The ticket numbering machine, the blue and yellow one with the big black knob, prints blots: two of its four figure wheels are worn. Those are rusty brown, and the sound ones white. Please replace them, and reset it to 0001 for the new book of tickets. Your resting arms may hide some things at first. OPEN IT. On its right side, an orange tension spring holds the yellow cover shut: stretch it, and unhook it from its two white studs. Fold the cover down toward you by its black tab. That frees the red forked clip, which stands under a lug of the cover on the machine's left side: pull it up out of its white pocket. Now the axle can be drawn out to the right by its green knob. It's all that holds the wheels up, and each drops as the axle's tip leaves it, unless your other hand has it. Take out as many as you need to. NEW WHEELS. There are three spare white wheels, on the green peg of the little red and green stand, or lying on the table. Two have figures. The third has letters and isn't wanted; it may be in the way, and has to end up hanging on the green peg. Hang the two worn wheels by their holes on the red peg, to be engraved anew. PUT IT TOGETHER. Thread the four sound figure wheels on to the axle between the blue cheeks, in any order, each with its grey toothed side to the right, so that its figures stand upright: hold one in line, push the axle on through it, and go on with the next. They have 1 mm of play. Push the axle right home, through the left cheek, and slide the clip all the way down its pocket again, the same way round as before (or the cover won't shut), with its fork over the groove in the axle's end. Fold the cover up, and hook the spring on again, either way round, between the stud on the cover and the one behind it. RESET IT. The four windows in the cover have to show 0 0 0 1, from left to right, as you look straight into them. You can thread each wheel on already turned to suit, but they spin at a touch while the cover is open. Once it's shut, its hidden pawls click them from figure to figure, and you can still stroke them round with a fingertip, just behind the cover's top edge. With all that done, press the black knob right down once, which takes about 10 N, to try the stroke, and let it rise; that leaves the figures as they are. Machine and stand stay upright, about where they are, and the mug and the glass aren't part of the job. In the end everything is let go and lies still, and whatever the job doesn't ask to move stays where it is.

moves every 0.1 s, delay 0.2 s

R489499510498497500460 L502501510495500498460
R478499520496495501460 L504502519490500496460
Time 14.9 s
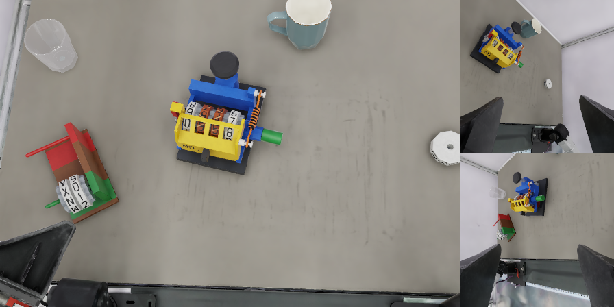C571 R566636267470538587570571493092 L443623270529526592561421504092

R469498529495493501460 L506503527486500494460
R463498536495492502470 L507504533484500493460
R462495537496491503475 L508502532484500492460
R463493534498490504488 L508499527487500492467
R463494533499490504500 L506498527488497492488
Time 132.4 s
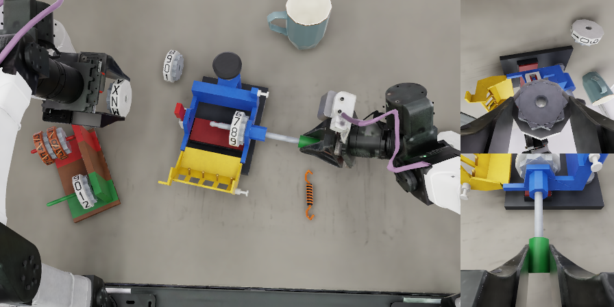C571 R518703321409533524525498597022 L441683335520595524515473595062

L531515529502508495490
L523530516501505496490
L513532507501502497490
L508539504
L508544504
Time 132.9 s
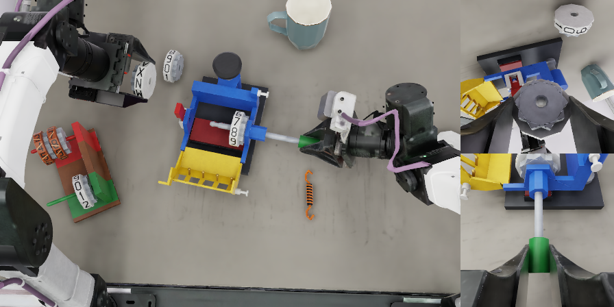C571 R518703321409533524525498597022 L449688344525594523522471593062

L508543504
L508541504
L508533506502500498490
L507529505503500498490
L507526503
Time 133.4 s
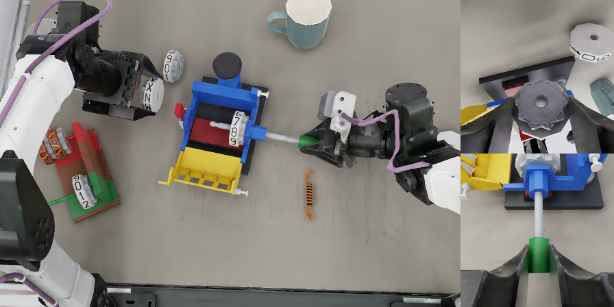C571 R518703321409533524525498597022 L450702345525594522522472593062

L507520501
L507517500
L507516499
L506517498
L506518497
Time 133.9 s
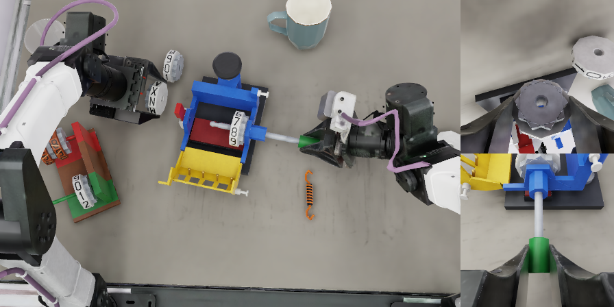C571 R518703321409533524525498597022 L450707346525594525523469592062

L506518496
L506517496
L506514495
L506511496
L506509495
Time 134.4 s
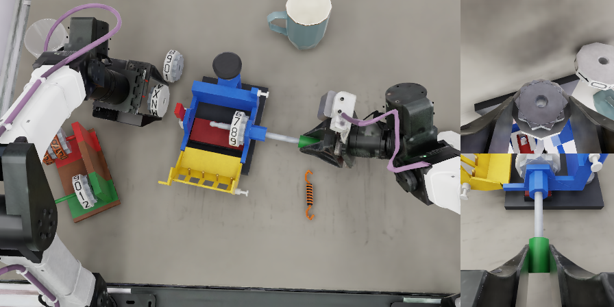C571 R518703321409533524525498597022 L450711346525593525523469592062

L506509495
L506509495
L506509494498500498490
L505507495498500498490
L504504497
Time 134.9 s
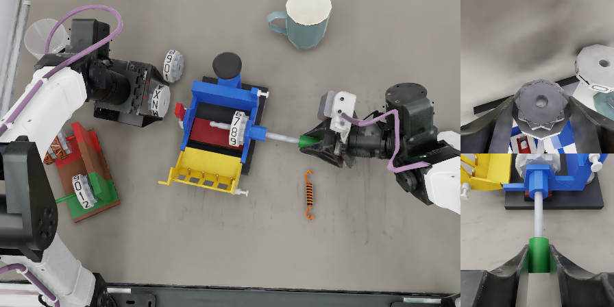C571 R518703321409533524525498597022 L450712346525593525523469592062

L502501500
hold
hold
hold
hold
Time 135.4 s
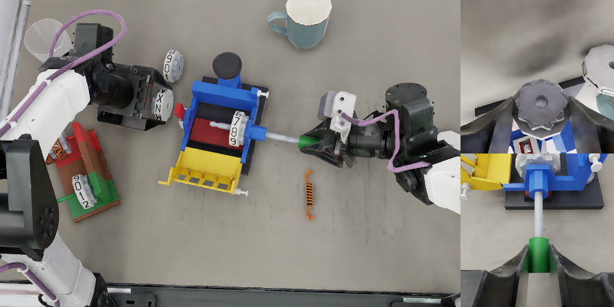C571 R518703321409533524525498597022 L451713345527593524522469593062

hold
L500504499499500500490
L500508499498500500490
L500512499497501500490
L500514499497501500490
L500510500
L499504501
L499502501
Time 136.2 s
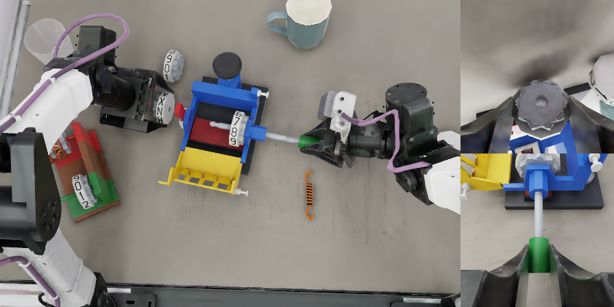C571 R518703321409533524525498597022 L452717345527594521522472594062

L499502500
L498502500500500501517
L498502500500500501517
L498502500500500501515
L498502500
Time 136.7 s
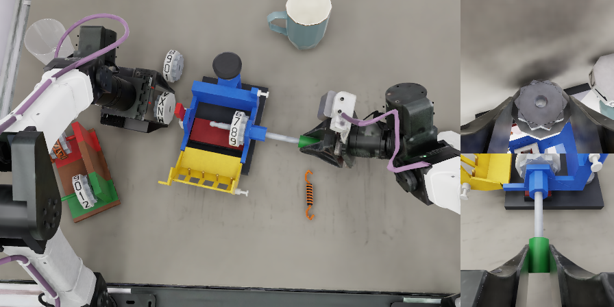C571 R518703321409533524525498597022 L452717345528594522522472593077

L498501499
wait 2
L498487496
L497473492
L497457489
L496441490
L496423494503500500500
